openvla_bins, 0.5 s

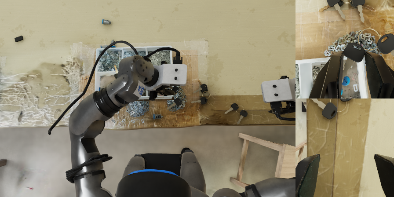R 336 5 617, -23 24 94, -7 -97 23, 55. L 70 -27 630, 61 24 76, -9 97 -24, 22. Camera 690, -5 -21 -98

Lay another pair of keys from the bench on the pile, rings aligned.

128 128 128 128 128 128 171 161 129 151 127 133 142 0
